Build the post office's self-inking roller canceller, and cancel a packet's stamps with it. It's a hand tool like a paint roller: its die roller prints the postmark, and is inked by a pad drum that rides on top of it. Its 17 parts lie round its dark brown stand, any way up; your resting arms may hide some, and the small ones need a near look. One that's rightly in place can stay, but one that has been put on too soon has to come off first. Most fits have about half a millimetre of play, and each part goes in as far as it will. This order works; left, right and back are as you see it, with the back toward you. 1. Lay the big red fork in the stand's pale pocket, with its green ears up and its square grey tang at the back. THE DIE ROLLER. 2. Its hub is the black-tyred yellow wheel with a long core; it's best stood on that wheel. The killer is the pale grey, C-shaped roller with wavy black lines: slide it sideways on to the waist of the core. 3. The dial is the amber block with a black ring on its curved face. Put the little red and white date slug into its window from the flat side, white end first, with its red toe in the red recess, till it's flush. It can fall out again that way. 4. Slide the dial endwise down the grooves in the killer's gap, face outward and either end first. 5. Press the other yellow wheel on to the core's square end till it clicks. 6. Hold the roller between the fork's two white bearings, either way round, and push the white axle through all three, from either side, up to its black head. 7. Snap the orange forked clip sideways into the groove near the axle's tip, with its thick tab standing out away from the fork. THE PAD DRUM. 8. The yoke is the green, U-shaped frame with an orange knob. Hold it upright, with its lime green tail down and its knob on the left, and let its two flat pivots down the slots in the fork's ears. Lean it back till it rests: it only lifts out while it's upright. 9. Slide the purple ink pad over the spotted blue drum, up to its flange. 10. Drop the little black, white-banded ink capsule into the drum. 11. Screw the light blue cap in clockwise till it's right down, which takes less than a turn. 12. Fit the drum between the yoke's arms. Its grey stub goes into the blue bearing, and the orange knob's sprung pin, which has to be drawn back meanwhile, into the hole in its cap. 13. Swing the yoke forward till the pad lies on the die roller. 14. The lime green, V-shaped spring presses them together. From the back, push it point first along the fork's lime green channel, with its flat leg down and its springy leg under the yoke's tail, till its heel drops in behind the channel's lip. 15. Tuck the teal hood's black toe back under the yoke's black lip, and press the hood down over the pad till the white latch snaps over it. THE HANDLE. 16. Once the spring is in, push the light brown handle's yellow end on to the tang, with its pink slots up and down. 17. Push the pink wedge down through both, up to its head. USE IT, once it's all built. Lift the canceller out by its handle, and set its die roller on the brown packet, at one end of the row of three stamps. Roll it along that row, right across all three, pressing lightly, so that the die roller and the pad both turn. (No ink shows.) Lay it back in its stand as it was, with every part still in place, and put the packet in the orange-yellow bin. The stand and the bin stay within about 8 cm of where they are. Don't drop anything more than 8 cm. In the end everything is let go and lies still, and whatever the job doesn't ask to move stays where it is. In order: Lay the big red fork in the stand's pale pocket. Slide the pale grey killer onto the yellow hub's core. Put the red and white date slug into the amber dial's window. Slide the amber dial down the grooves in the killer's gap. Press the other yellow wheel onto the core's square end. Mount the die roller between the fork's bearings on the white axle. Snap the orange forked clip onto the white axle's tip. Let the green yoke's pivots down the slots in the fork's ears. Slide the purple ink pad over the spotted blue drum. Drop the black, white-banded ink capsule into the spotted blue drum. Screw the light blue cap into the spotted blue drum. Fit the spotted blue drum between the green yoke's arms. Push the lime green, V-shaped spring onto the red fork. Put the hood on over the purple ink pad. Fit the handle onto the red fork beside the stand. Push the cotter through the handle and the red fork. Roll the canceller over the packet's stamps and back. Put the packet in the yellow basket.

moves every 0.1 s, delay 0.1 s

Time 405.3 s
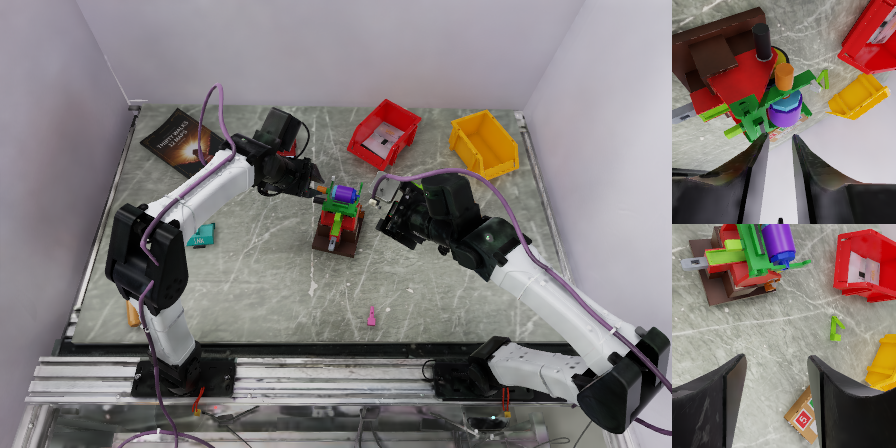C559 R538687368453560565549456576052 L498700394531587537523455586021

R531517501485516506500 L497518507485498510500
R531518500484517507500 L494524503483497512500
R524516499486513506500 L494520503485498510500
R529517501486516507500 L494525503484497511500
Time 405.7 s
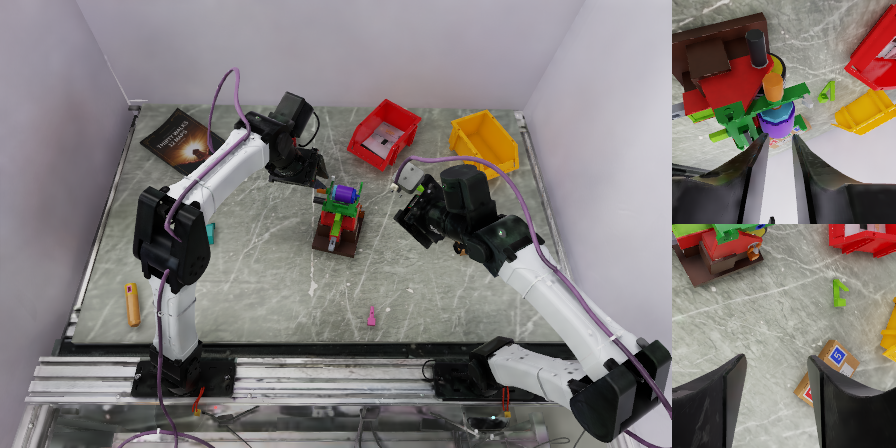C559 R550690370463565567564466569052 L501702400526592529524465591021

R529517501485516508500 L491530498482497513500
R522515501487513507500 L492523498485498511500
R527517503486515507500 L491528496484498512500
R527518504485516508500 L488531490482497513500
